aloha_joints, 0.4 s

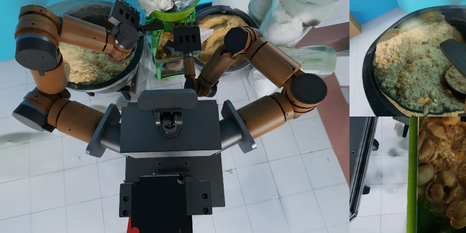R joints -4 104 134 86 21 -117 -32, 434 -22 623, 19 29 -94, -84 54 -1, 29, tips -97 -80 143, -93 -108 142, -69 -124 139, -37 -90 42, -19 -109 34. L joints -76 98 -147 107 -89 -73 96, 473 229 665, -7 48 -88, 92 38 13, 24, tips -94 79 144, -99 116 143, -61 115 140, -37 91 42, -18 109 36. Camera -221 -20 1591, 25 0 -97, -3 -100 -1
[-1.330, 1.712, -2.572, 1.876, -1.554, -1.276, 1.680, 0.16, -0.094, 0.079, 0.144, -0.099, 0.116, 0.143, -0.061, 0.115, 0.140, -0.037, 0.091, 0.042, -0.018, 0.109, 0.036, -0.065, 1.823, 2.344, 1.496, 0.369, -2.041, -0.554, 0.20, -0.097, -0.080, 0.143, -0.093, -0.108, 0.142, -0.069, -0.124, 0.139, -0.037, -0.090, 0.042, -0.019, -0.109, 0.034]

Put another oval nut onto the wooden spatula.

[-1.330, 1.712, -2.572, 1.876, -1.554, -1.276, 1.680, 0.15, -0.094, 0.078, 0.145, -0.099, 0.116, 0.143, -0.060, 0.115, 0.141, -0.037, 0.091, 0.042, -0.018, 0.109, 0.035, -0.078, 1.820, 2.339, 1.492, 0.361, -2.042, -0.530, 0.19, -0.097, -0.080, 0.143, -0.093, -0.108, 0.142, -0.069, -0.124, 0.139, -0.037, -0.090, 0.043, -0.019, -0.109, 0.035]
